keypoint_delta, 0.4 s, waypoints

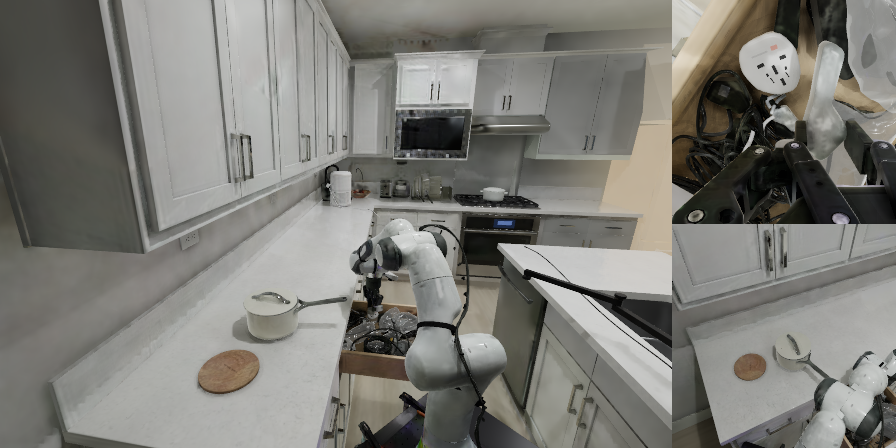R 173 791 1323, -2 100 0, 47 1 -88, 31. Camera 723, 0 27 96, 100 0 0

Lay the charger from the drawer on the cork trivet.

R503478490519500473490499528
